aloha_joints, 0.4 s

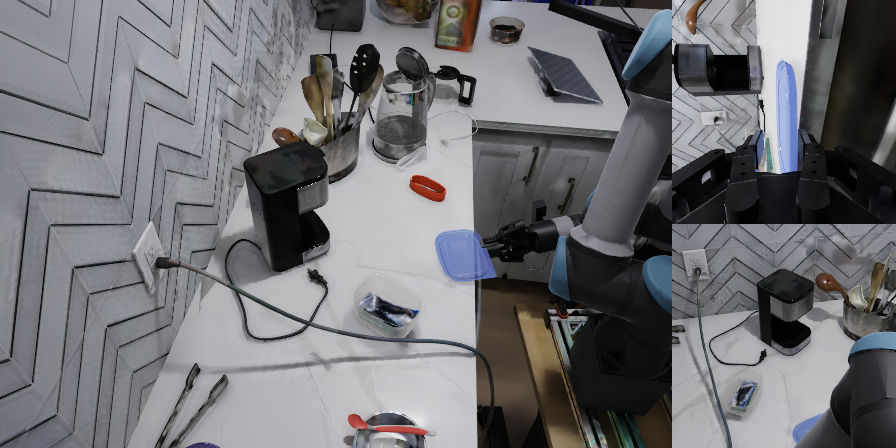R joints -287 -68 151 -105 -34 -71, 288 -215 27, 95 25 -21, -20 -5 -98, 34. Camera 500 686 976, 12 -69 -71, -99 -17 -1
[-5.016, -1.180, 2.628, -1.831, -0.594, -1.246, 0.40]

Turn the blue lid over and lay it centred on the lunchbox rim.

[-5.009, -1.206, 2.626, -1.805, -0.589, -1.242, 0.01]
